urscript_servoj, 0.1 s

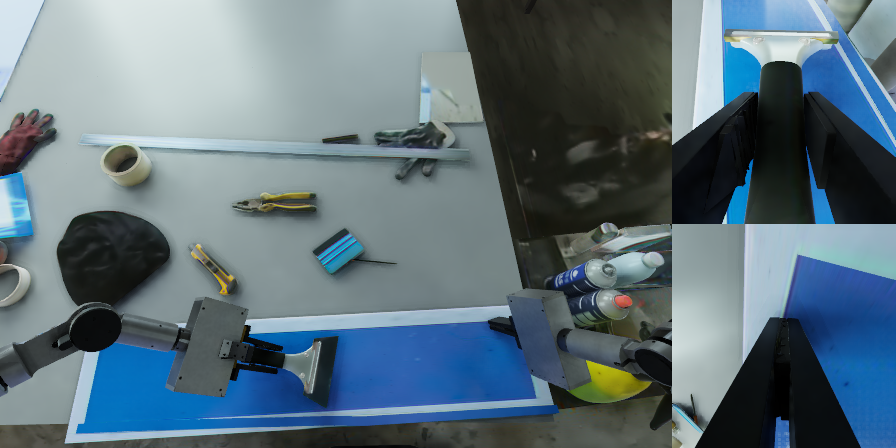R joints 140 -80 -90 -89 25 102 104, 436 -207 18, 27 18 -94, -91 -25 -31, 0. L joints 28 34 -20 -88 -132 45 83, 372 242 44, -14 -73 -67, -98 18 1, 30. Camera 346 119 727, 40 0 -92, 0 -100 0
servoj([2.4365, -1.3896, -1.5751, -1.5588, 0.4352, 1.7865, 1.8185]) # right
rq_move(255) # right
servoj([0.4847, 0.5896, -0.3409, -1.5281, -2.3014, 0.7872, 1.4525]) # left
rq_move(150) # left

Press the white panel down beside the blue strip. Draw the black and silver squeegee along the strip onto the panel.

servoj([0.4834, 0.5898, -0.3392, -1.5281, -2.3018, 0.7867, 1.4521]) # left
rq_move(255) # left
